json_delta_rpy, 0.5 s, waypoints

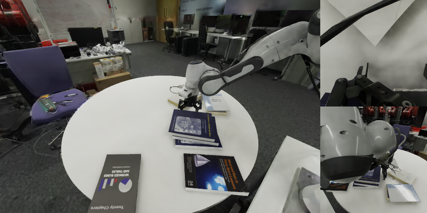R 625 -91 7, 1 1 -100, -71 -70 -1, 87. Camera 228 464 562, 63 -50 -60, -64 -77 -3

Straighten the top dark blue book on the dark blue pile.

{"arm": {"position": {"x": -19.9, "y": 23.0, "z": 5.0}, "rotation": {"roll": -0.6, "pitch": 0.1, "yaw": -0.4}}}
